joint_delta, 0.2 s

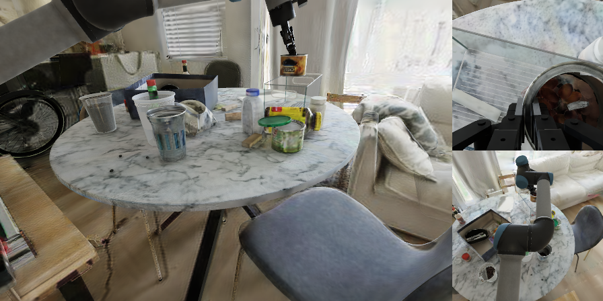R joints -204 -23 15 -97 -104 42, 887 -312 206, 13 -32 -94, -92 -38 0, 5. Camera 105 -648 273, 68 57 -46, 62 -78 -5

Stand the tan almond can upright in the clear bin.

R500496517487500500495
